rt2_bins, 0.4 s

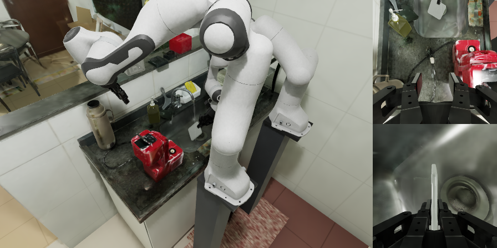R 415 -50 -62, 27 60 -76, -31 -69 -65, 8. L 445 430 416, 0 -34 -94, -100 0 0, 40. Camera -295 760 1007, 52 -49 -70, -69 -72 0

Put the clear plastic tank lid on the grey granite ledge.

0 128 128 127 129 128 129 254 128 128 128 128 128 128 134
